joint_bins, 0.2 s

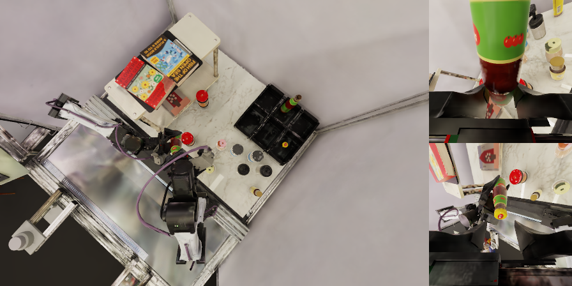R joints 41 71 115 -95 -11 53, 110 -124 380, 33 56 -76, -1 -80 -59, 70. L joints -77 70 47 10 -31 35, 184 -38 247, 68 -71 -20, -64 -42 -65, 48. Camera 200 -243 1024, 9 9 -99, 64 -77 -1

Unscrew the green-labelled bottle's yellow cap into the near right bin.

129 126 119 135 128 128 209 128 128 128 128 128 128 96
